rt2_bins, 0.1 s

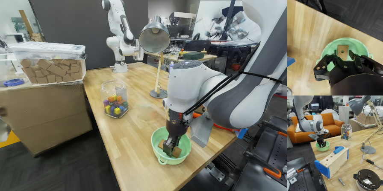R 391 321 17, 0 0 -100, -25 97 0, 57. Camera 226 590 437, 69 -53 -49, -61 -79 -2

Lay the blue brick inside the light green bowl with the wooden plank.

0 128 127 131 128 128 128 91
